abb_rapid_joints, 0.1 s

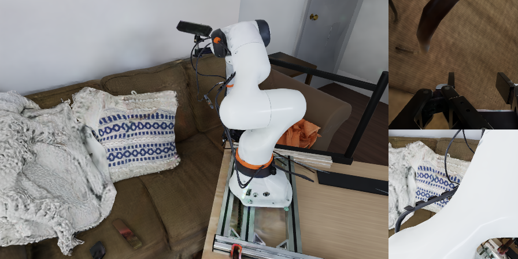R joints -65 56 -15 -116 71 137 -41, 426 124 114, -23 42 -88, 25 90 36, 56. Camera -672 38 1041, 78 20 -59, 24 -97 0
MoveAbsJ [-65.2,56.1,-15.2,-116.3,71.0,136.8,-40.8], vmax, fine, tool0;
g_MoveTo 56.0;

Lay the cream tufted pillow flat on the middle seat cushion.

MoveAbsJ [-69.3,55.8,-6.0,-117.4,90.0,142.7,-62.1], vmax, fine, tool0;
g_MoveTo 62.9;
